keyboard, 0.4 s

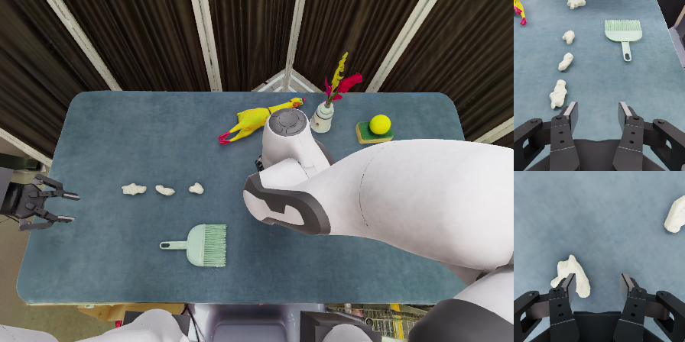R 65 755 268, 2 100 -1, 81 -2 -59, 50. L -470 695 178, 71 71 1, 1 0 -100, 46. Camera 835, 1 93 38, 100 -1 0

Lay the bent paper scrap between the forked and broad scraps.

R> d59 f7 s1 e8
